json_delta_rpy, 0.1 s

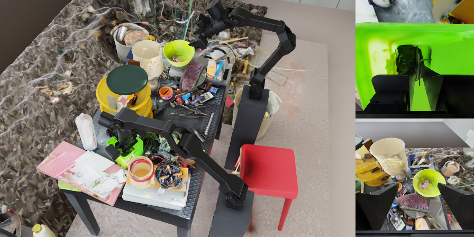R 354 -311 288, 78 -1 -63, 0 -100 1, 86. L 497 236 63, 11 -6 -99, -44 -90 1, 9. Camera 79 850 1157, 18 -60 -78, -96 -29 0

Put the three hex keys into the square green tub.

{"left": {"position": {"x": -1.3, "y": 0.2, "z": 9.9}, "rotation": {"roll": -0.3, "pitch": -0.7, "yaw": 0.0}, "grip": 0.27}}
